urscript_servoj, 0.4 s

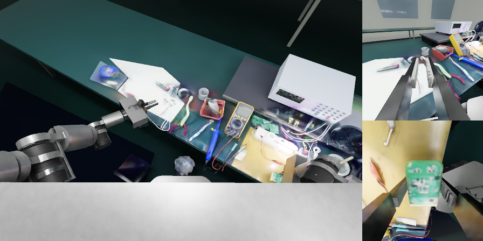R joints 91 -63 46 94 20 -77 -22, 213 -448 52, 0 0 -100, -90 43 0, 42. L joints -115 -98 151 -6 0 -52 -19, 557 130 158, 56 -80 -22, -82 -57 1, 12. Torso joints 33. Base. Camera 83 2 869, 47 0 -88, 0 -100 0
servoj([1.5969, -1.1024, 0.7952, 1.6411, 0.3569, -1.3356, -0.3869]) # right
rq_move(119) # right
servoj([-2.0147, -1.7042, 2.6402, -0.1023, -0.0050, -0.9013, -0.3379]) # left
rq_move(217) # left
set_torso([0.033])
set_base([0.000, 0.000, 0.0000])

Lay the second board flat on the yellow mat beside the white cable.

servoj([1.5736, -1.0921, 0.8115, 1.5961, 0.3570, -1.2762, -0.3849]) # right
rq_move(255) # right
set_base([0.000, 0.000, -0.0002])
